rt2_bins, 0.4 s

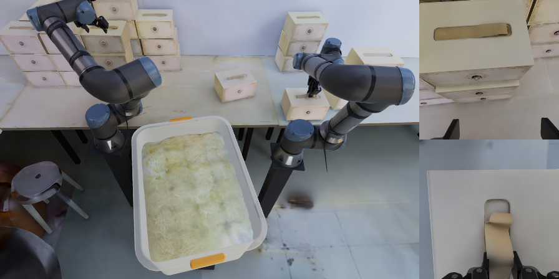R 341 -606 144, 0 0 -100, -99 -11 0, 27. L 373 541 420, 47 1 -88, 3 -100 0, 88. Camera -777 -98 1057, 63 3 -78, 8 -100 2

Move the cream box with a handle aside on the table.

0 128 128 127 128 128 128 254 128 128 128 128 128 128 0
